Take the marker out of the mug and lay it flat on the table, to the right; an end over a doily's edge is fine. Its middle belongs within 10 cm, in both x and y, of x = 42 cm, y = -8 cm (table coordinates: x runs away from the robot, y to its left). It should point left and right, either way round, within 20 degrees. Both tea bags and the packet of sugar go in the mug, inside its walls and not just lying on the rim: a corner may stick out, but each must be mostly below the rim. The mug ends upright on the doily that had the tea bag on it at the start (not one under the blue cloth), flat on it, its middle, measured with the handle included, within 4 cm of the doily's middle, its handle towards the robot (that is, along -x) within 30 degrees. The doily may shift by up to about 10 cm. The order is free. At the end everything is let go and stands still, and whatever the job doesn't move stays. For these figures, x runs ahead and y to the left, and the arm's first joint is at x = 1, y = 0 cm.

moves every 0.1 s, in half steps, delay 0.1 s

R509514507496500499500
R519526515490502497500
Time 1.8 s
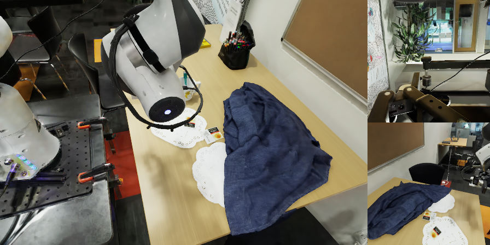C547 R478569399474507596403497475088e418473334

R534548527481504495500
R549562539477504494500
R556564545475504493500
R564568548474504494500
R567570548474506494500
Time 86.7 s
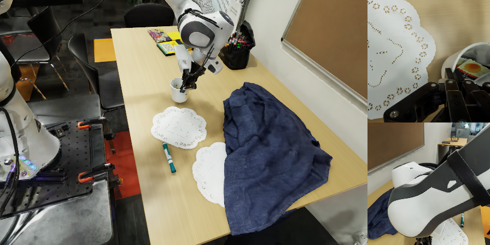C547 R512641426465594504474486596006e444509387

R511468476499444504493
R513466474499444504493
R513466474498444503493
R514466473496444505493
R512464472496446505493
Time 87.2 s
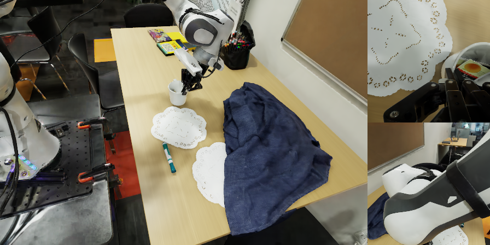C547 R514641422467594492442486580006e446512388

R512464472496446505493
R514464470496446505493
R514464470496444505493
R514464470496444502493
R514464470496446502493
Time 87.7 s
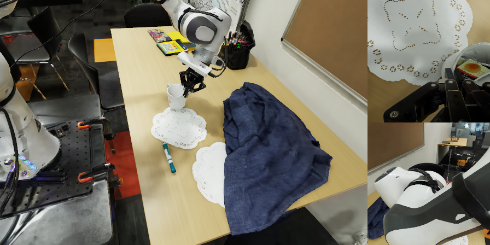C547 R516642418471594480417486555006e446513388

R514464470497446500493
R514464473498444499493
R514466473497444498493
R511466470497444498493
R506464469497444498493
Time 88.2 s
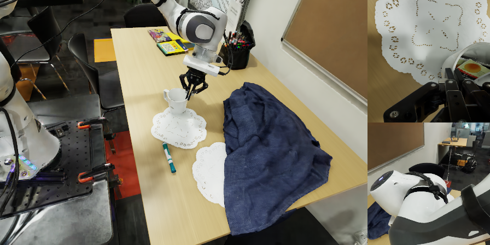C547 R519642414478593471404485523006e445512389

R505462468500444497493
R503458467500446497493
R503456464500446497493
R501458463500444497493
R501458463498444499493
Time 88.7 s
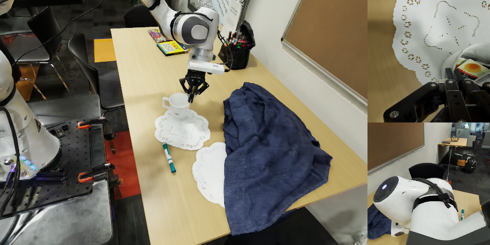C547 R522643411490593465402485488006e443510389

R500458464498444499493
R499458466498446499493
R496458473501460498493
R496458473501462498493
R497458472501460498493
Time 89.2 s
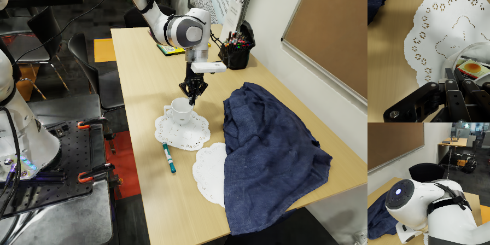C547 R524643407502593463411485457006e441506387

R497460475500466497493
R497460475500466497493
R497460475500466497493
R497460478501472498493
R496460479501478498493
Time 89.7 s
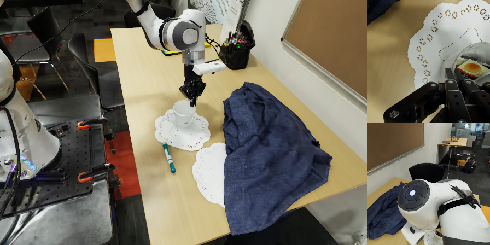C547 R525643405509593465422485439006e440504386

R497460482500486497493
R497460485500492497493
R498460486
R498460486
R498460486
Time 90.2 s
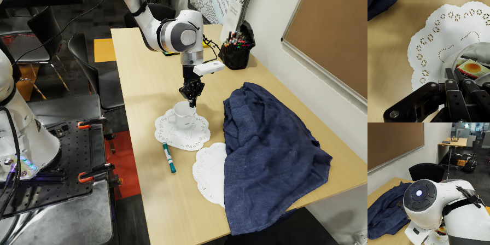C547 R524643404511593466426485434006e439502385

R499462489
R499468494
R498478499
R499490502
hold
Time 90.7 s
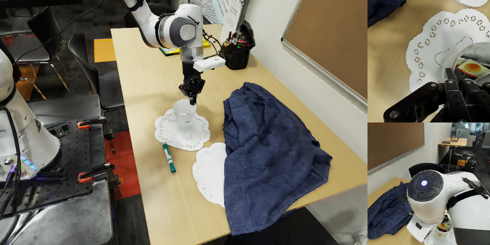C547 R524637402513593466427486433006e438498382

R502506501
R504508501
R506506499
R507506501
R507506501
R506506502
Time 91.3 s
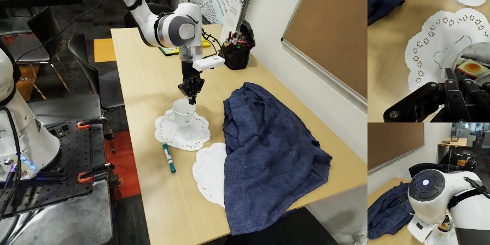C547 R524637402513593466427486433006e437498382

R506504502
R506504505
R506502505
R505500504
hold
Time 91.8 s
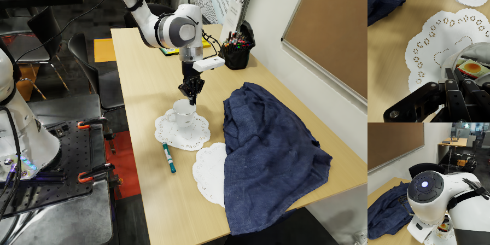C547 R524638402513593466427486433006e437499382

hold
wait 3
R506506492498500503493
R514510486
R519512482495500506493
R518512484497500508493
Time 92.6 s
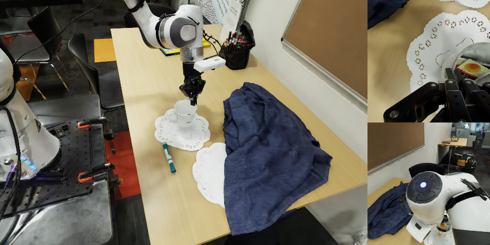C547 R525638402513593465427486434006e438499383

R514514488497498508493
R508516493498498506493
R501520496499498507493
R498520499499498507493
R498520499501498506493
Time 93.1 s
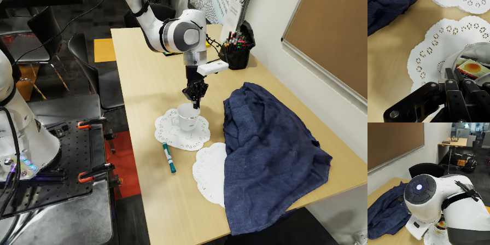C547 R528641400513592463426484434006e440502384

R497514500502498507493
R499510502502500507493
R498506503503500505493
R498504503503498505493
R496502502503498505493
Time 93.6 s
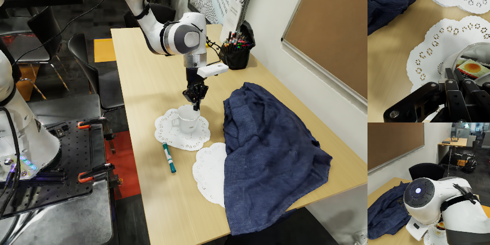C547 R528643399513592463426484434006e441504385

R496502502502498507493
R496502502503498505493
R496502502
R496500502
R496500502
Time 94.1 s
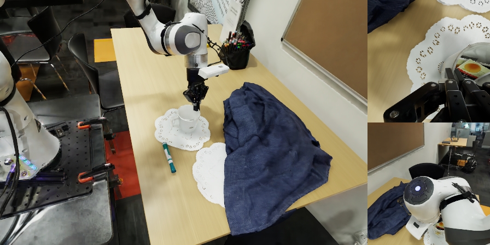C547 R529643399511593464427483433006e441504384

R494500501
R494500501
R494500501
R494500501499502502527
R494500501499502502527
R494500501500502500526
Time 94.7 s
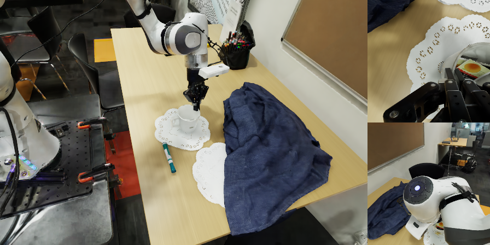C547 R528643400511593464427483433012e442504384

R498500499500500500517
R498502496500500500507
R498504496
R498504496
R498504496
R498504496
R498504496
R498502499
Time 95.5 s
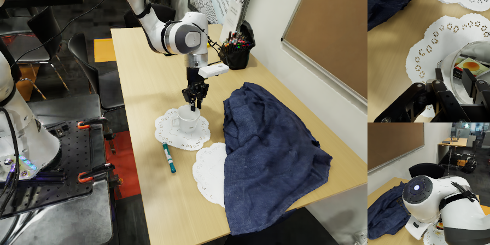C547 R528643400510593464427482434033e442503384

hold
R500484503
R501470506
R498448509
R496430512
R491412518498500499520
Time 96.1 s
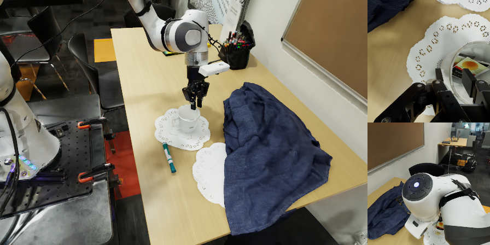C547 R528640400510593465427483434033e441502383

R486402524498500499520
R485410522496498499526
R488422516496498499516
R493450505494498498507
R500472497494498498500
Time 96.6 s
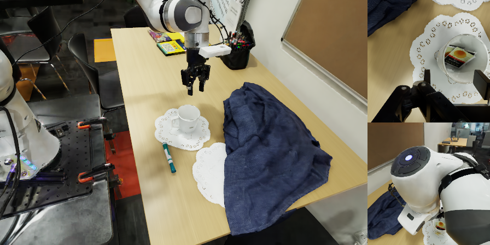C547 R526626406509594466427483434062e436495379

R502488491494498498500
R503494490494498498500
R505494491495498496500
R505494491495498496500
R503494492495498496500
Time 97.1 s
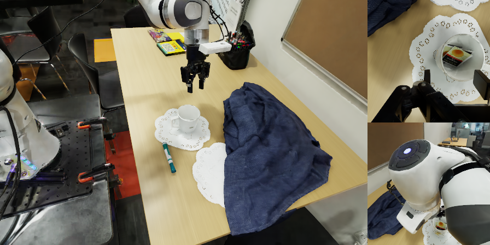C547 R526624406509593466427483434062e435494378

R501496496
hold
hold
hold
hold
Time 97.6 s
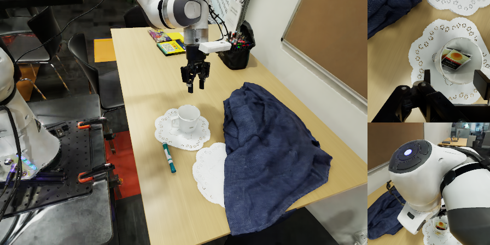C547 R526623405511593464428482433062e434494379

hold
hold
hold
hold
hold
